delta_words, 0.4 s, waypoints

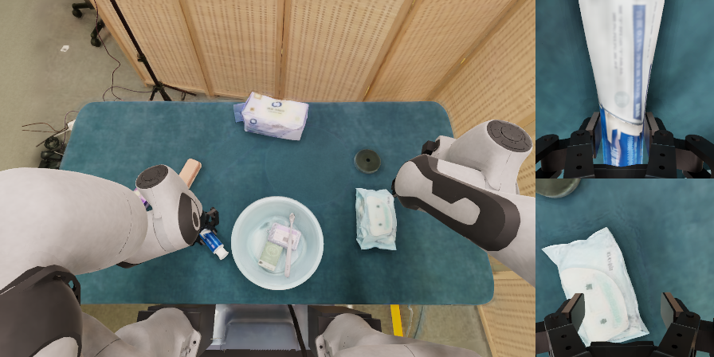R 385 707 223, 0 100 0, 94 0 -34, 65. L -187 830 140, 16 97 -21, 74 3 68, 35. Camera 858, 0 93 37, 100 0 0

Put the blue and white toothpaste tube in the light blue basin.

R right 0 tipaway 0 L right 1 up 104 near 1 ccw 1 tipright 2 close 35
